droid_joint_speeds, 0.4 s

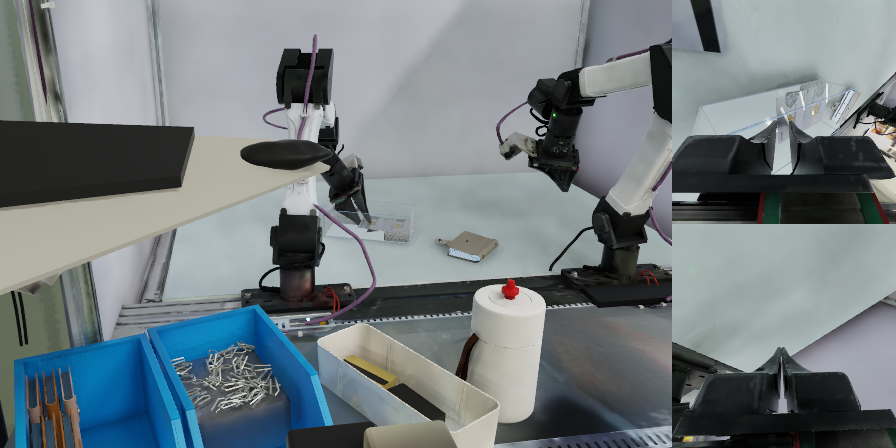R joints 14 66 49 -52 7 -58, 240 -301 124, 38 -4 -92, 87 -33 37, 0. L joints -14 114 73 -35 33 -1, 336 123 35, 7 -59 -81, -31 -78 54, 17. Camera -1033 393 534, 93 -14 -35, -15 -99 0

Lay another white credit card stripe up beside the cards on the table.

[0.00, 0.00, 0.00, 0.00, 0.00, 0.00, 1.00, -0.04, -0.08, 0.07, -0.12, -0.01, -0.05, 1.00]
